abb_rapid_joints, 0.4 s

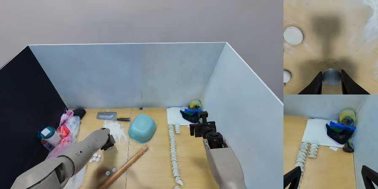R joints 6 -8 1 98 1 -41 0, 594 -277 290, 78 -7 -62, 3 -99 14, 89. L joints 35 29 -69 -43 115 29 -38, 574 301 34, 8 4 -100, 49 -87 1, 27. Torso joints -37. Base. Camera 157 61 1020, 68 0 -73, 0 -100 0
T_ROB_R: MoveAbsJ [6.0,-8.1,0.7,98.0,0.5,-40.7,-0.1], vmax, fine, tool0;
T_ROB_R: g_MoveTo 89.4;
T_ROB_L: MoveAbsJ [35.3,28.7,-68.9,-43.1,115.1,29.5,-38.4], vmax, fine, tool0;
T_ROB_L: g_MoveTo 26.5;
Set_torso [-36.6];
Set_base [0.0,0.0,0.0];

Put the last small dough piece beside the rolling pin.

T_ROB_L: MoveAbsJ [35.2,28.9,-68.8,-43.3,115.3,29.5,-38.8], vmax, fine, tool0;
T_ROB_L: g_MoveTo 24.6;
